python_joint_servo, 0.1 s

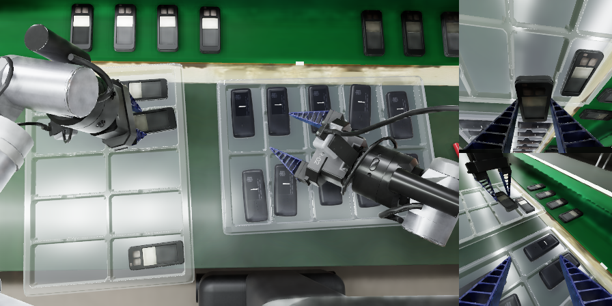R joints -20 -41 56 -116 -14 25 -78, 322 51 124, 48 76 -43, 86 -50 8, 73. L joints -30 72 -40 -88 90 60 -25, 353 326 74, 7 -25 -97, 98 20 2, 47. Camera 144 196 862, 18 -6 -98, -1 -100 6
right.servo_j([-0.346, -0.715, 0.979, -2.029, -0.238, 0.442, -1.363])
right.gripper.move(0.073)
left.servo_j([-0.516, 1.257, -0.701, -1.539, 1.565, 1.053, -0.433])
left.gripper.move(0.047)

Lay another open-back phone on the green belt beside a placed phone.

right.servo_j([-0.362, -0.684, 0.985, -1.994, -0.237, 0.441, -1.366])
right.gripper.move(0.074)
left.servo_j([-0.619, 1.225, -0.758, -1.640, 1.435, 1.120, -0.515])
left.gripper.move(0.035)
